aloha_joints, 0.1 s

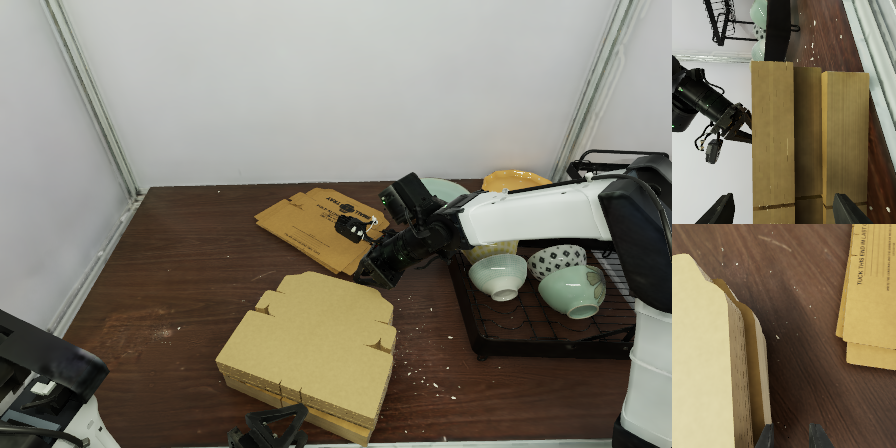R joints 41 108 71 -17 -16 -13, 327 -53 92, 26 58 -78, 87 -49 -7, 22. L joints -104 113 19 77 -58 74, 58 48 79, 69 -71 -15, -14 7 -99, 62. Camera -191 -15 654, 76 1 -65, 0 -100 -2
[-1.820, 1.964, 0.339, 1.347, -1.005, 1.285, 0.66, 0.720, 1.881, 1.241, -0.291, -0.272, -0.223, 0.24]

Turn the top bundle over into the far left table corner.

[-1.820, 1.966, 0.339, 1.350, -1.006, 1.286, 0.66, 0.729, 1.884, 1.245, -0.299, -0.280, -0.224, 0.24]
